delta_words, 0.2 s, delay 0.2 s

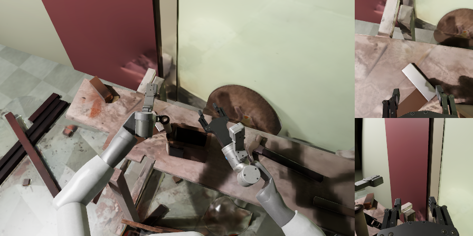R 112 904 511, -47 -15 87, 88 -4 47, 50. L -90 1089 586, 6 82 57, 100 -1 -10, 67. Camera 1171, 1 88 47, 100 -1 0

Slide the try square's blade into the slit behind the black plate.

R right 0 tipaway 0 L left 6 down 36 away 17 tipaway 2 cw 9 open 6
